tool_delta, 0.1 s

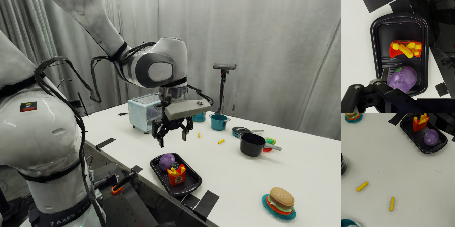R 7 314 490, 1 100 1, -90 1 -43, 88. Camera 513, 0 37 93, 100 1 0

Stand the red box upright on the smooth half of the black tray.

R501503496499500501500
